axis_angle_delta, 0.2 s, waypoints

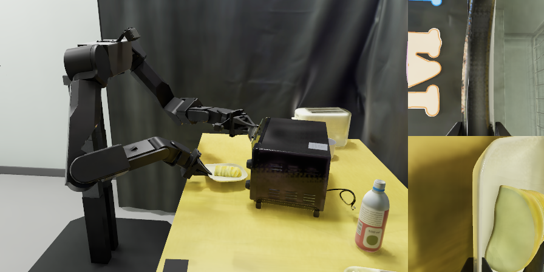R 407 -166 37, 80 20 -57, 55 16 82, 4. L 561 -94 195, 71 -70 0, -1 -1 -100, 20. Camera 504 -1269 589, -10 93 -34, 99 10 0

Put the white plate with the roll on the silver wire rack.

right position: -0.4 -0.4 0.3; rotation: 0.90 -0.43 0.06 0.1; gripper: 0.0
left position: 0.0 0.0 0.0; rotation: -0.20 0.01 0.98 0.1; gripper: 0.7
